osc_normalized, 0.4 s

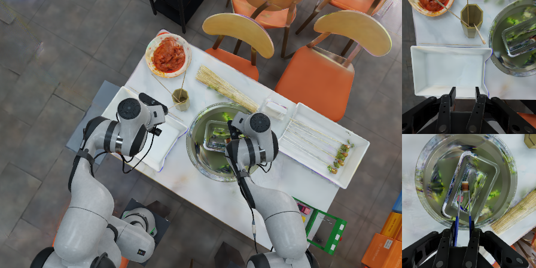R 617 62 159, 5 -1 -100, 70 72 2, 34. L 400 431 279, -1 0 -100, 0 -100 0, 45. Camera 352 144 1475, 12 8 -99, 52 -85 0

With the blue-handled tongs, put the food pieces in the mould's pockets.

[-0.107, -0.217, 0.543, -0.003, -0.003, -0.087, 0.29, 0.000, 0.000, 0.000, 0.000, 0.000, 0.000, -0.01]
